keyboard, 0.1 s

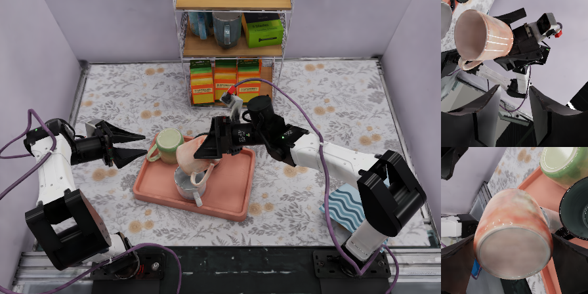R -58 777 442, -93 34 16, 37 75 55, 86. L -215 712 425, 86 29 42, 2 -84 54, 37. Camera 975, -2 86 50, 100 3 0

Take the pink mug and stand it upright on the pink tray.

R> a5 r14 w2 j6 x41 L> x1
